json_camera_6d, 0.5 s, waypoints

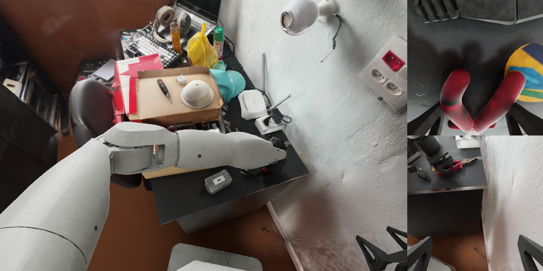R 446 260 519, -19 -39 90, 98 -18 12, 88. L 269 110 834, 23 30 93, -68 -64 37, 61. Base. Head 10 59. Camera 790, 0 -51 -86
{"right": {"position": [0.446, 0.260, 0.519], "rotation": [-0.119, -0.903, -0.413, 0.975, -0.185, 0.123], "gripper": 0.088}, "left": {"position": [0.269, 0.110, 0.834], "rotation": [-0.701, 0.710, -0.061, -0.676, -0.635, 0.373], "gripper": 0.061}, "base": [0.000, 0.000, 0.000], "head": [0.177, 1.032]}

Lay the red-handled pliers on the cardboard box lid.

{"right": {"position": [0.443, 0.260, 0.520], "rotation": [-0.120, -0.902, -0.414, 0.973, -0.190, 0.132], "gripper": 0.089}, "left": {"position": [0.265, 0.111, 0.828], "rotation": [-0.700, 0.711, -0.075, -0.679, -0.629, 0.377], "gripper": 0.020}, "base": [0.000, 0.000, 0.000], "head": [0.177, 1.031]}
